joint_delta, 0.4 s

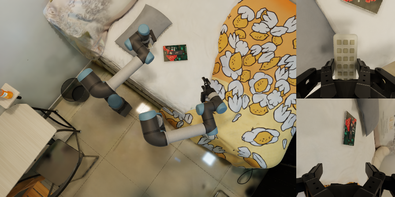R joints -218 -100 104 -90 -35 -185, 529 -237 114, 47 67 -57, 33 47 82, 85. L joints -190 -93 88 -86 -90 -342, 489 297 89, 1 -1 -100, -48 -88 1, 43. Camera -13 -123 1558, 12 10 -99, 61 -79 0

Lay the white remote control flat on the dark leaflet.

R500500500500500500501 L392689358447497539460
